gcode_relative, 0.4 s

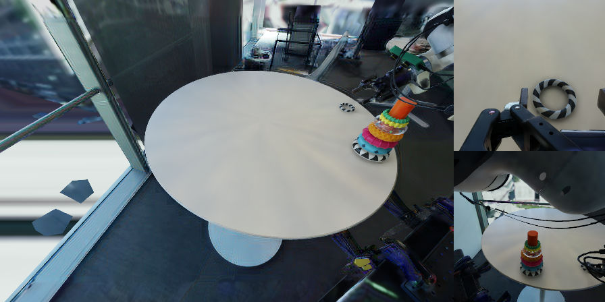R 616 -325 52, 38 73 -57, 89 -46 0, 77. Camera 279 494 462, 60 -34 -72, -50 -87 0

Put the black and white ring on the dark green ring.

G91 G1 X6.2 Y15.2 Z-23.8 A0.0 B0.0 C0.0 S77.5
